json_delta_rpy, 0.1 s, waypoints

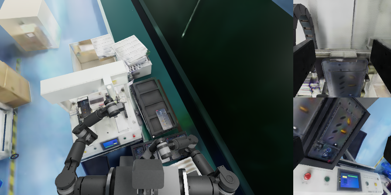R 162 11 167, -18 28 -94, -74 60 32, 86. L 485 247 184, 14 5 -99, -34 94 0, 57. Camera 60 12 1284, 46 -1 -89, 0 -100 1

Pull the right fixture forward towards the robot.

{"right": {"position": {"x": -0.1, "y": 0.0, "z": 0.0}, "rotation": {"roll": -0.1, "pitch": 0.2, "yaw": 0.0}}, "left": {"position": {"x": 5.0, "y": 1.7, "z": -8.5}, "rotation": {"roll": 0.1, "pitch": 0.0, "yaw": 0.0}}}
